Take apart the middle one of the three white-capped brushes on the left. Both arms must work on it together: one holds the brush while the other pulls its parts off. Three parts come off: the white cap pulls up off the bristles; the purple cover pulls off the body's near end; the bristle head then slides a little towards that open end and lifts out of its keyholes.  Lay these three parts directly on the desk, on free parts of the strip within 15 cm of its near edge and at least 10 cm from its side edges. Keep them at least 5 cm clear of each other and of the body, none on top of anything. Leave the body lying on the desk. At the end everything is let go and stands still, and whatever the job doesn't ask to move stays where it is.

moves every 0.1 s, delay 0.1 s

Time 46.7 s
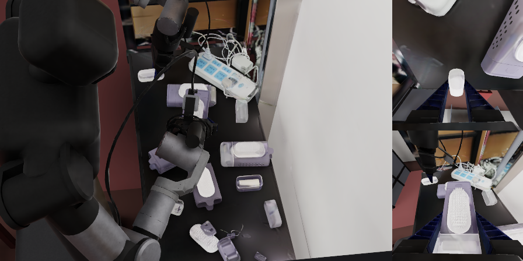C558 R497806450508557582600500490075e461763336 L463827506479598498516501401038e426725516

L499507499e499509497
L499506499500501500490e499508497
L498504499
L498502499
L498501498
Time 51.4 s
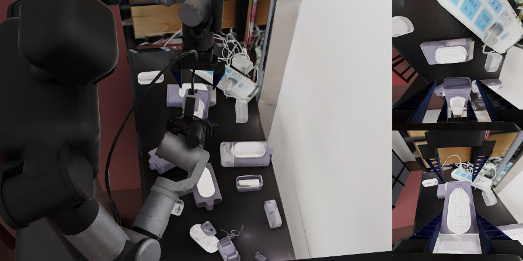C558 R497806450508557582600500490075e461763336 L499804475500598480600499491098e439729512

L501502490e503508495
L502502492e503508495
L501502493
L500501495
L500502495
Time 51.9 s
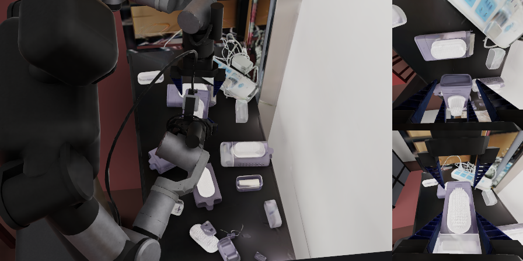C558 R497806450508557582600500490075e461763336 L499806470500598480600498491098e440732510

L500502495
L500501495
L501500497
hold
hold
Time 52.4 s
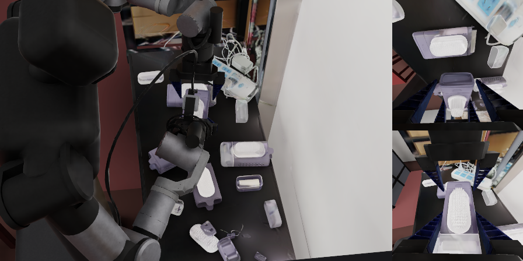C558 R497806450508557582600500490075e461763336 L499807468500598480600498491098e440732509

hold
hold
hold
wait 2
L500500500500500500460
L500500500500500500460
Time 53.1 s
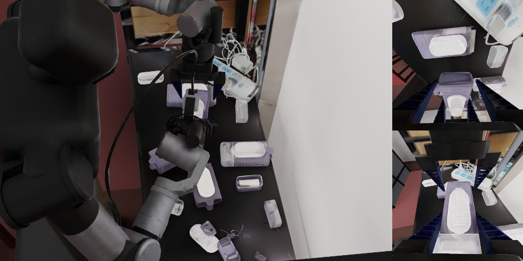C558 R497806450508557582600500490075e461763336 L499807468500598480600498491091e440732509

L500500500500500500460
L500500500500500500460
L500500500500500500460
L500500500500500500460
L500500504
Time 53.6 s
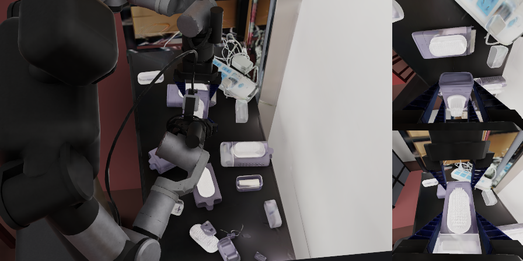C558 R497806450508557582600500490075e461763336 L499807468500598480600498491075e440732509

L501500508
L501500512
L501500516
L501501519
R499502498 L502502521
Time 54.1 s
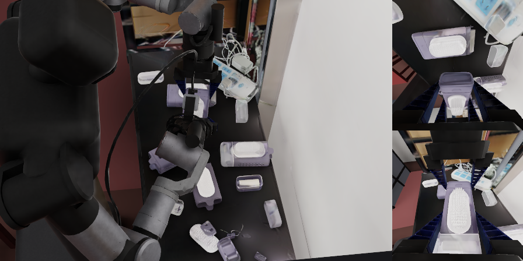C558 R497805450508557582600500490075e461763336 L499806469499597478599498489075e440732510

R499503498 L502502522503498500490
R499503498 L501502522503498500490
R499504497 L501502521503498500490
R500504497 L501502520503498500490
R500501499 L499500508
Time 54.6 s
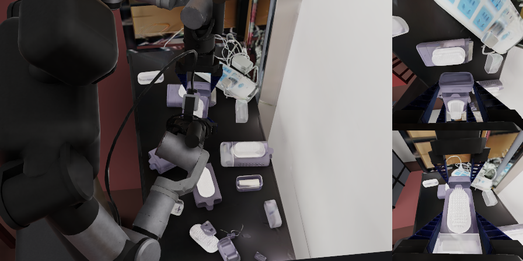C558 R497805450508557582600500490075e461763336 L500807475500598480599498490075e439731511

R500501499 L499500506
L499500504
L499500502
L499500502
L499500502
hold
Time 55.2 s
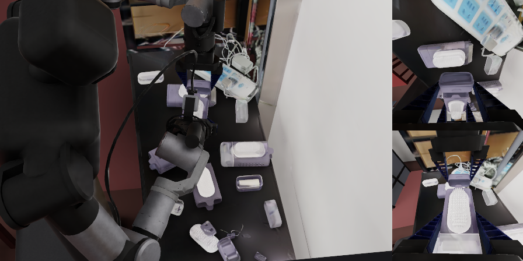C558 R497806450508557582600500490075e461763335 L500807477500598480600498490075e438730511

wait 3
L485500501501499500490
L470500502501497500490
L464501500500497500490
L479500499
L478500499500499500490
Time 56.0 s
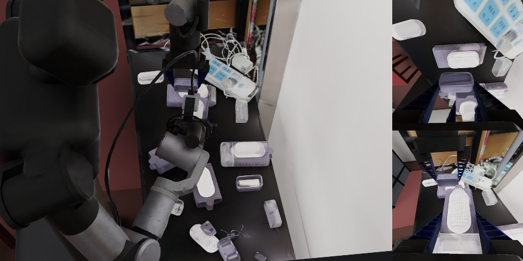C558 R497806450508557582600500490075e461763335 L489807479500598481600499494075e428727515

L471499500500497500490
L463501500500497501490
L479500499
L478501499500499500490e480494501
L471501500500497499490e472488502
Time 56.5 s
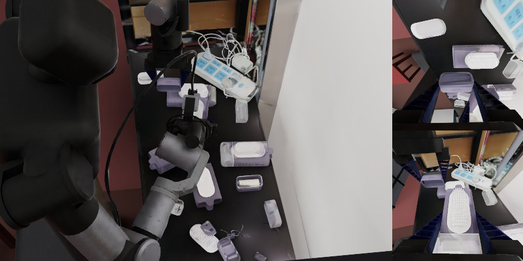C558 R497806450508557582600500490075e461763335 L476807479501598481600499498075e418721518

L463502500500497501490
L479501500
L486513500500498500490
L485524500500496499490
L479527497500496501490
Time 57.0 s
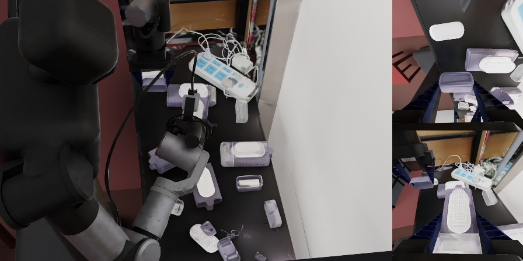C558 R497806450508557582600500490075e461763335 L465811481502598482600498503075e408717519

L487516498
L495515498
L499518499
L499516498499499500490
L500513498
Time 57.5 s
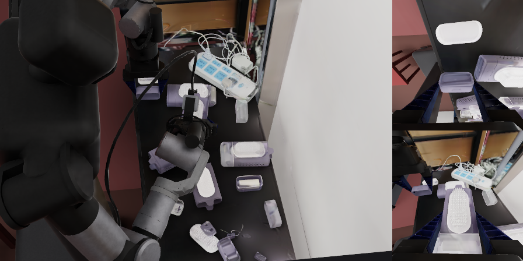C558 R497806450508557582600500490075e461763335 L459821481502598482600499506075e404722517

L501511498
L501508498
L501507499
L501506498500499499490e496509496
L501506498e497509496
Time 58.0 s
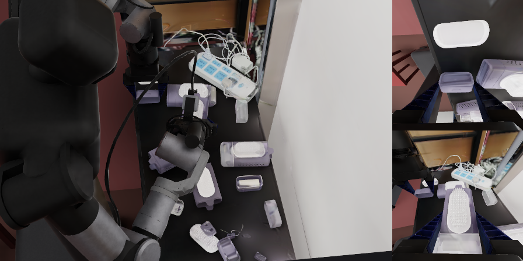C558 R497806450508557582600500490075e461763335 L459825481502598482600499507075e403725516

L499506498
L499506499
L500504498
L501501499
L502500498
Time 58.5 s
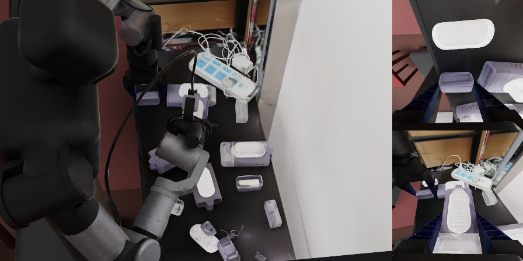C558 R497806450508557582600500490075e461763335 L459828481502598482600499507075e402728515

L502500498
L501500498
L501500498
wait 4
L500500500500500500514
L500500500500500500514
L500500500500500500511
hold
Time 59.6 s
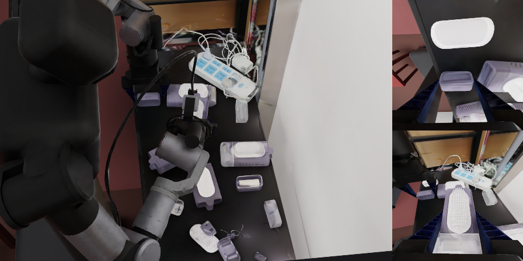C558 R497806450508557582600500490075e461763335 L459828481503598482600499507087e403727515

hold
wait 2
L501477500
L501453499
L504444499500503500500
L506446496500505500500
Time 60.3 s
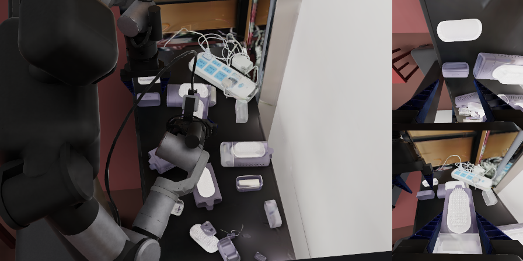C558 R497806450508557582600500490075e461763335 L460815480502598481600499507087e403720518

L515449495500505500500e511478506
L521452493499505500500e516489504
L531469492500504498500
L534487493501504499500
L534494490499504500500
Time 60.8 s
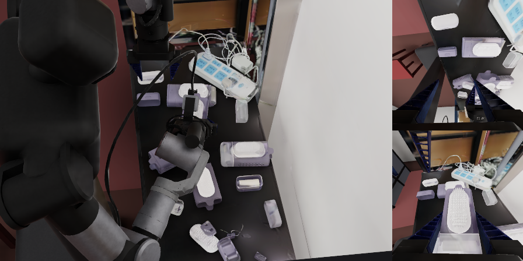C558 R497806450508557582600500490075e461763335 L470794475501598480600499499087e412712520

L522496494
L522498495500502500500
L528499493
L535498490499502500500
L522499494
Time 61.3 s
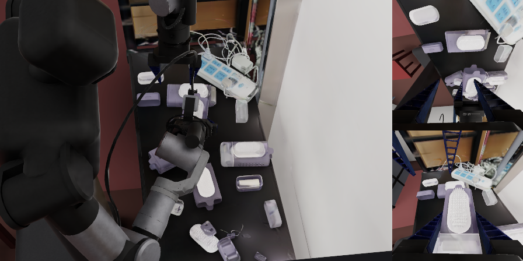C558 R497806450508557582600500490075e461763335 L484792470500598479600499495087e427721517

L521500492500502500500
L527502488500503500500
L529502485
L518502492500501500500
L506505489
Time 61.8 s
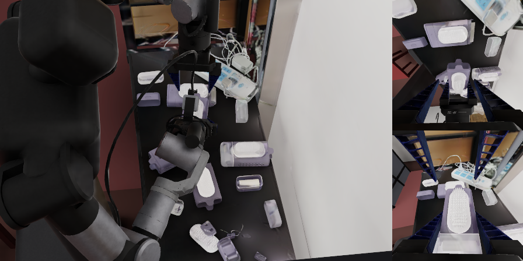C558 R497806450508557582600500490075e461763335 L497793464500598478600498491087e440728511

L500508486
L498507485
L500505488
L500505490
L500504492e505497499
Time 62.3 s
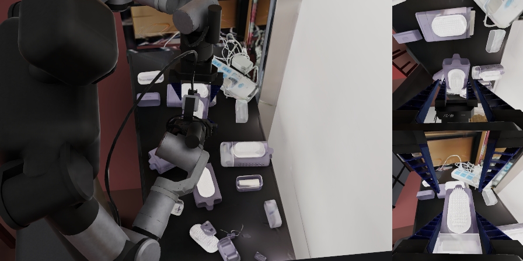C558 R497806450508557582600500490075e461763335 L498796458499598478600499491087e443731509

L500503494e504496500
L500502497
L500502496
L500502494
L500503494
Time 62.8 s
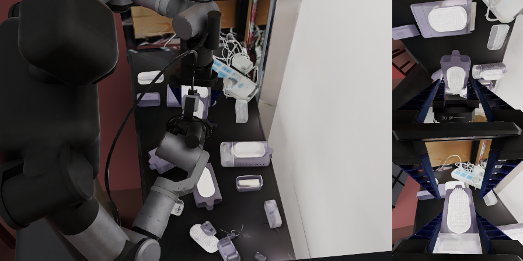C558 R497806450508557582600500490075e461763335 L498797454499598478600499491087e445731508

L500502497
hold
hold
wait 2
L500500500500500500460
L500500500500500500460
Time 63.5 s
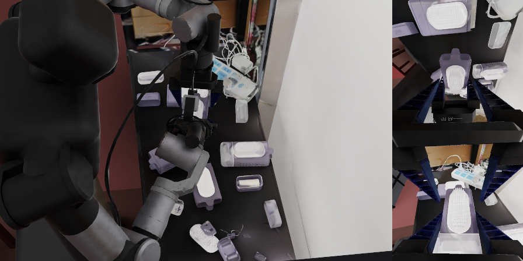C558 R497806450508557582600500490075e461763335 L498798453499598478600499491080e445731507

L500500500500500500460
L500500500500500500460
L500500500500500500460
L500500501500500500472
L500500501500500500472
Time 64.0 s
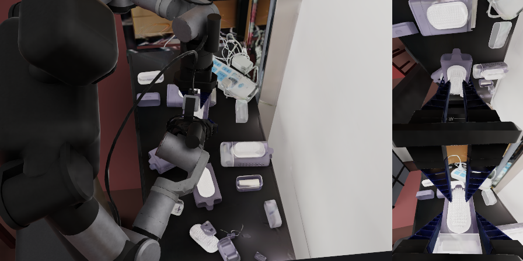C558 R497806450508557582599500490075e461763335 L498798453499598478600499491029e445731508

L500500500500500500472
L499499503
L498498506
L499497507
L500497508
R501502499 L500498506
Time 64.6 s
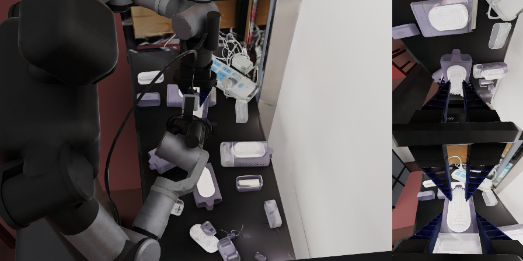C558 R497805450508557582600500490075e461763336 L497797455499597478600499490029e444730508

R501502498 L500498505
R501502498 L500497506
R501503498 L500498505
R501504498 L501498506
R501504497 L501498507
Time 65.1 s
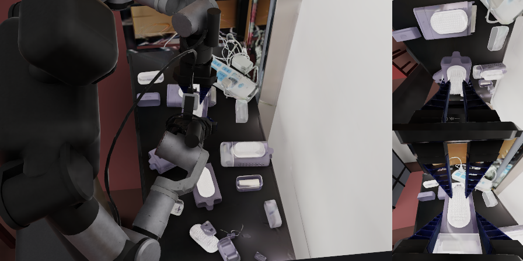C558 R496804451508556582600500490075e461763336 L497797456499597478600499490029e444730509

R502504497 L501498506
R501504497 L500499503
hold
hold
hold
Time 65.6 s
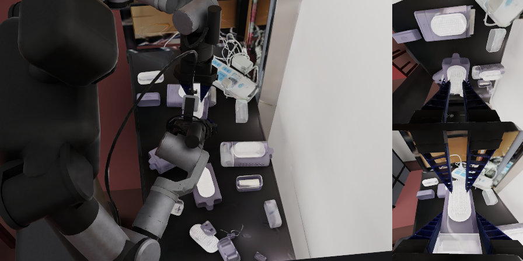C558 R497806450508557582600500490075e461763335 L498796458499598478600499491029e443729510

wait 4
L501495500
L502490500
L494488511500499499490
L484491522500497499490
Re508496497 L484496521500497500490
R507501503500503500490e507497500 L478499508500498500490
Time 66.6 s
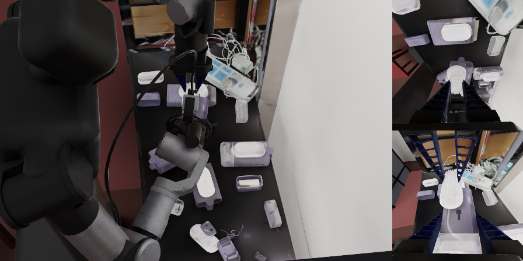C558 R497806450508557582599500490075e461763336 L493792464499598478600499494029e438725513

R512502505499506499490 L469500499500497500490
R511502506500507500490 L468501497
R510502506500506501490 L471504492500498500490
R513503506500507501490e505498506 L471507487500496500490
R512502506500507501490e507497505 L473507486
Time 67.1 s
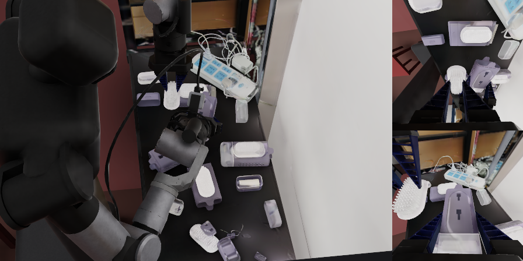C558 R503806452517557580598500479075e461764339 L479793464500598479600500500029e426720518

R510505504500506500490 L475509484500498500490
R509506505500506500490 L476512480501497499490
R507507504500506501490 L476512479500498500490
R505513503500504501490 L480518481499498501490e488520493
R504520502e510495499 L483526484499497500490e487525491
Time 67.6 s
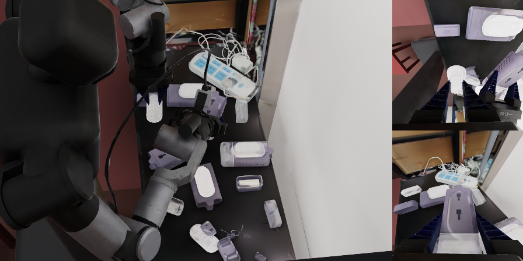C558 R508809455526557578595500469075e461764342 L466799456502598481600499505029e419723518

R503520501e515493497 L483524486499497501490
R502520500 L490527491499498501490
R500521500 L497531495499498500490
R499520499 L497530497500497501490
R499512499 L498517498
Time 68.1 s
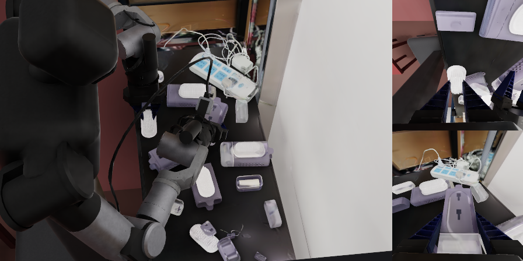C558 R509819455526557578595500468075e464763343 L462814452503598481600499510029e414733514

R499510500e507496499 L499514498
R499510501e509496499 L501516499
R501511498 L499515498
R501509498 L500512498499499500490e495510493
R501507499 L500510498e494509494
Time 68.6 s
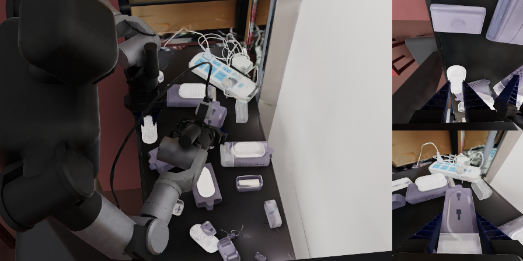C558 R509824455526558577595500468075e465762344 L461822452502598481599500511029e413737511

R500505500 L501508500
R500504501 L501506500
R500503501 L500506499
R500503500e508496499 L500507498
R500504500e509495499 L500506498
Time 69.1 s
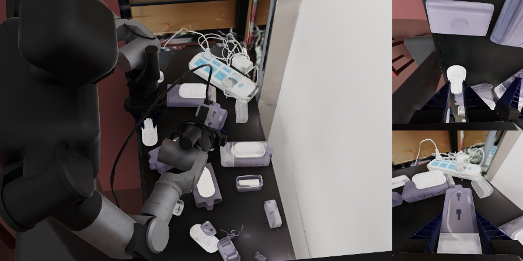C558 R509826455526558578595501468075e466762344 L461825452503598480599500512029e411739510

R501504498 L500505498
R501503499 L500503498
R501501499 L500501498
hold
hold
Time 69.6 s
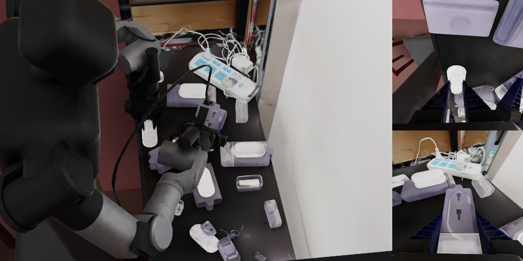C558 R509827455526558577595500468075e467761344 L461827452502598480599500512029e411740509

hold
hold
R501500499500500500514 L500500500500499500524
R500500499500500500513 L500500500500499500524
R500500500500500500511 L501500500500500500519
